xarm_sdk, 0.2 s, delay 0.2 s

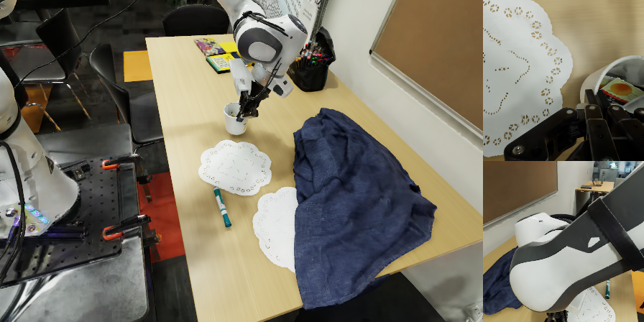R 556 190 101, -31 17 -94, 12 98 14, 6. Camera 274 -465 654, 29 62 -73, 94 -34 8
arm.set_servo_cartesian([556.2, 190.3, 100.9, 171.3, -18.8, 176.0])
arm.set_gripper_position(59)

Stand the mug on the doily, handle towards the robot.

arm.set_servo_cartesian([559.0, 171.1, 116.6, 171.1, -19.7, 198.4])
arm.set_gripper_position(0)
